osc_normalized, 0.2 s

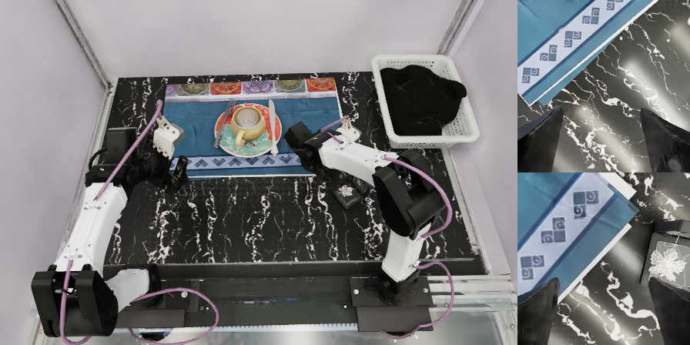R 337 -175 73, 47 -46 -75, -72 -69 -3, 84. L 280 237 173, 58 -48 -66, -64 -77 1, 71. Camera -196 4 982, 50 2 -87, -1 -100 -3

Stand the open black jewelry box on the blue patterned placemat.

[-0.092, -0.077, -0.024, 0.002, 0.004, -0.097, -1.00, 0.000, 0.000, 0.000, 0.000, 0.000, 0.000, -0.69]
